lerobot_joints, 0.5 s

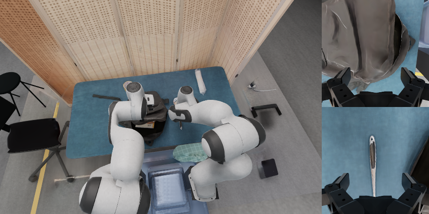R joints 20 -5 -5 -152 0 148 150, 408 -135 128, 1 1 -100, -1 100 1, 85. L joints 19 -37 -36 -152 -23 122 40, 366 133 266, 7 0 -100, -99 -9 -7, 81. Camera -115 6 1225, 48 0 -88, -4 -100 -2
{"right_j1.pos": 20.3, "right_j2.pos": -4.8, "right_j3.pos": -4.7, "right_j4.pos": -151.8, "right_j5.pos": 0.2, "right_j6.pos": 147.5, "right_j7.pos": 149.6, "right_grip.pos": 100, "left_j1.pos": 19.4, "left_j2.pos": -36.8, "left_j3.pos": -36.2, "left_j4.pos": -151.7, "left_j5.pos": -23.4, "left_j6.pos": 122.3, "left_j7.pos": 40.1, "left_grip.pos": 95}

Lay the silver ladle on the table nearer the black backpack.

{"right_j1.pos": 20.6, "right_j2.pos": -6.3, "right_j3.pos": -5.0, "right_j4.pos": -152.7, "right_j5.pos": -1.3, "right_j6.pos": 146.0, "right_j7.pos": 151.2, "right_grip.pos": 100, "left_j1.pos": 19.4, "left_j2.pos": -36.8, "left_j3.pos": -36.2, "left_j4.pos": -151.7, "left_j5.pos": -23.4, "left_j6.pos": 122.3, "left_j7.pos": 40.1, "left_grip.pos": 95}
